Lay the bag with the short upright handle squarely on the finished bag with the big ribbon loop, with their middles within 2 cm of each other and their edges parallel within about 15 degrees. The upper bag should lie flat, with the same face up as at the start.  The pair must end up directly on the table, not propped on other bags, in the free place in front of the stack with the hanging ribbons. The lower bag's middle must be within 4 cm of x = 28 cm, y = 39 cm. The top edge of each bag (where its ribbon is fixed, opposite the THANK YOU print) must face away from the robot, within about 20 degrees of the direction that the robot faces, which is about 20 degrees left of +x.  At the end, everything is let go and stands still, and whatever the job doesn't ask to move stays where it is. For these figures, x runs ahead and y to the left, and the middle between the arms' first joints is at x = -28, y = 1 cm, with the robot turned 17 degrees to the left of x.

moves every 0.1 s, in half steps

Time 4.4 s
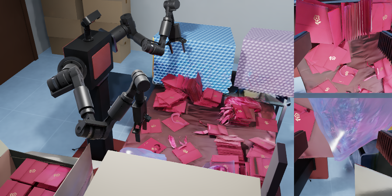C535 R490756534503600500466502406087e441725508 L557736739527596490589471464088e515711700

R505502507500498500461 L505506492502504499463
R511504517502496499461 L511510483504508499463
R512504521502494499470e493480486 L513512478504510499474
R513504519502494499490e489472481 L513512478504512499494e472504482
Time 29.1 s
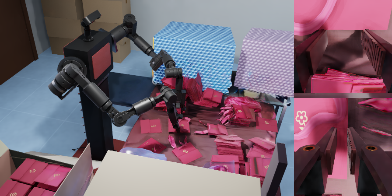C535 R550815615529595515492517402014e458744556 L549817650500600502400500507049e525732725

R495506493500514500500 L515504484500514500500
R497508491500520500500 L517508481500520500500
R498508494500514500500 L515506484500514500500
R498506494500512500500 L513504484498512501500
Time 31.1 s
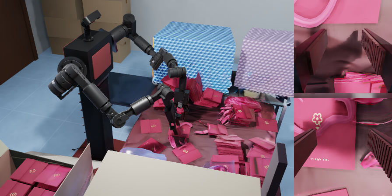C535 R548811612531594510476518405068e457746555 L553812645500600501403500525049e524726719

R504494499 L502494499
hold
hold
hold
R491496493498496501480 L493496492497496499500
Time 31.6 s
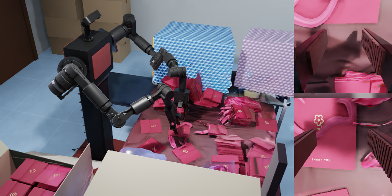C535 R548810612531594510476518405066e457745555 L553812645500600501403500524049e524726719

R482494485496490501480 L486494484496490500500
R483496483496490501485 L485494482496492501500
R483496483496490501500 L487494481496492501500
R479496482497490503500 L486492480496490500500
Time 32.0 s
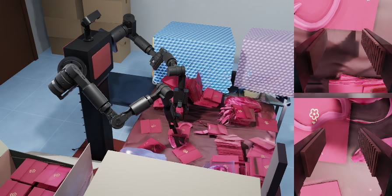C535 R545808609530595510483516403046e457744551 L551810642500600498401500516049e524726719

R478494480497490503500 L484492480496490500500
R478494480496490501500 L482492481496490501500
R480494480496490501500 L484494480496490501500
R484496487498492501500 L488496485498492501500
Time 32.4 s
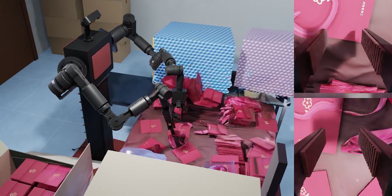C535 R540807605528595510490513401046e456744547 L548809638499600495400500508049e524726719

R484496487498492501500 L488494485498492501500
R480496482497490503500 L484494480496490500500
R480496480497488503500 L484494478496490500500
R479496482496488501500 L482494479496492501500
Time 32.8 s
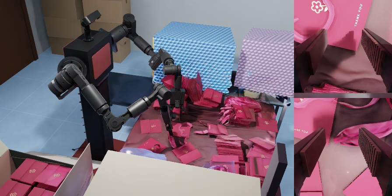C535 R536806602525596510498511401046e455743543 L545807634500600493400500500049e523727718

R478496480496490501500 L482494479496490501500
R484498485496492501500 L488494485498492501500
R484498485496492501500 L488494485498494501500
R481496483497490503500 L484494480496490500500
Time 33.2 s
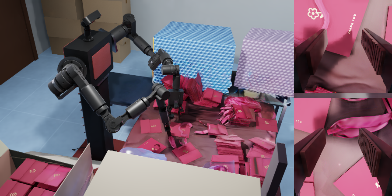C535 R532805599524597510505509401046e454742539 L542806631500600490400499493049e522726716

R478496480497490503500 L482496479496490500500
R478496480496490501500 L482496479496490501500e501492497
R476498481496488501500 L484496478496490501500e501492497
R484498487498492501500 L493496486497494499500
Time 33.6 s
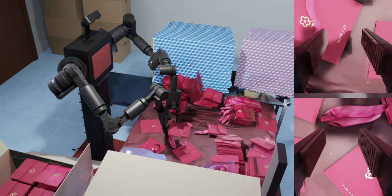C535 R528804595522597509513507401046e452741535 L538805626500599487401498486049e521726715

R484500487499494503500 L489496487498494501500
R479500484497490503500 L485496482496490501500
R479498482497488503500 L482496479494488502500
R479498482496488501500 L482496479496490501500
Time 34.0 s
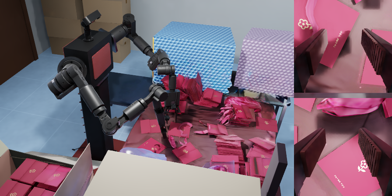C535 R524804593519598509520505402046e451740533 L537804623500599485402497478049e520726715

R478498480496490501500 L482498479496490501500
R484500487499494503500 L486498484497494499500
R484500487499492503500 L488498485497494499500e504492499
R479500484496490501500 L485500482496490501500e503490497
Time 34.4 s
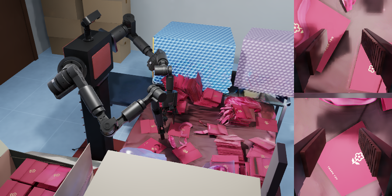C535 R520804590517598509527504404046e449739529 L532804618501598482404495471049e519726713

R476500481496490501500 L485498482496490501500
R476502481497488503500 L484498480496490501500
R478502480497488503500 L482498479496490501500
R484500487497492503500 L486498486498494501500
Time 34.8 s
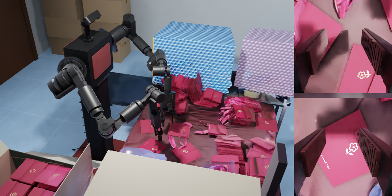C535 R515804586515599508535502406046e447738525 L529803615501598480407493464049e518726712

R484500487497494503500 L488500485498494501500
R480502486496490501500 L484500480496490501500
R477502483496488501500 L482500479496490501500e499494496
R476502481497488503500 L482500479496490501500e500490496
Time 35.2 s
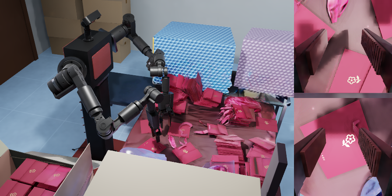C535 R511804583513599506542500409046e446737523 L526803611501598478410492457049e517725711

R476502481497490503500 L484500480496490500500
R485502488499494503500 L489500487497494499500
R485504488499492503500 L486500486498494501500
R479504484497490503500 L482502481497490503500
